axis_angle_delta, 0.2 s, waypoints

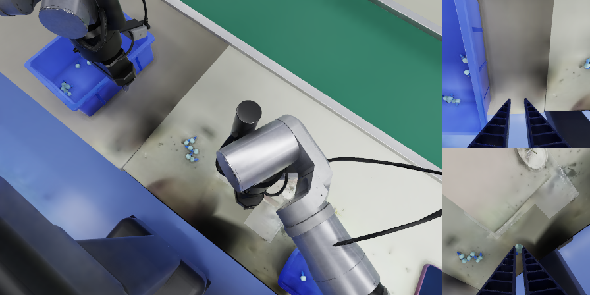R 303 -138 107, 0 -1 -100, -69 -72 1, 11. L 325 244 135, 0 0 -100, -3 -100 0, 22. Camera 196 -163 772, 23 17 -96, 61 -79 0

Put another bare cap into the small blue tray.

right position: -1.6 -6.3 0.0; rotation: 0.10 0.01 1.00 4.6; gripper: 0.0
left position: 0.0 -6.1 -1.2; rotation: 0.00 0.00 -1.00 13.6; gripper: 2.3
